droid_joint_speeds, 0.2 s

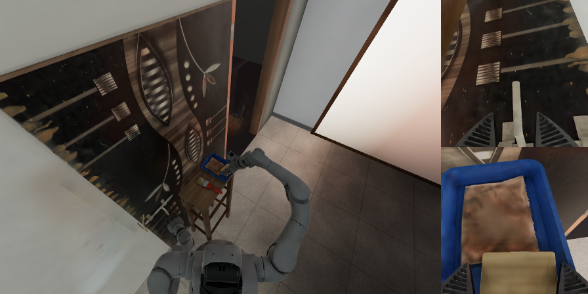R joints 49 -36 -96 -86 98 -61 -1, 627 -15 -209, 32 37 -87, 76 -65 0, 100. L joints 99 6 4 -146 146 -29 -61, 318 378 -402, 57 54 -62, -69 72 0, 46. Camera -61 13 906, 62 2 -78, 4 -100 1

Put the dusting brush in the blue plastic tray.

[0.19, -0.17, 0.12, -0.22, 0.19, -0.14, -0.06, 0.17, 0.00, 0.00, 0.00, 0.00, 0.00, 0.00, 0.00, 0.61]
